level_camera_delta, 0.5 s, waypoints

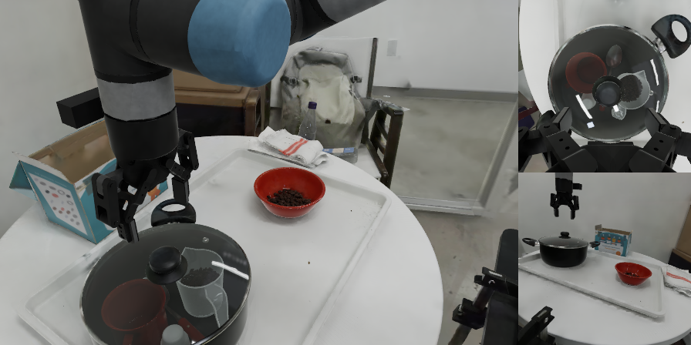R -133 312 372, -3 100 2, 52 0 85, 85. Camera 544, 0 55 84, 100 0 0

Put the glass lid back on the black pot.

R500492501501500501501
